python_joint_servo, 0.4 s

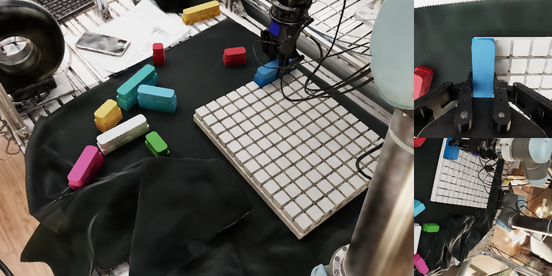R joints -32 -73 93 -111 -90 64, 557 -226 61, 1 0 -100, -100 9 -1, 32. Camera 133 387 716, 45 -40 -80, -65 -76 2
arm.servo_j([-0.555, -1.268, 1.620, -1.929, -1.579, 1.123])
arm.gripper.move(0.032)

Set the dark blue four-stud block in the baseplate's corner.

arm.servo_j([-0.554, -1.261, 1.625, -1.935, -1.579, 1.122])
arm.gripper.move(0.000)
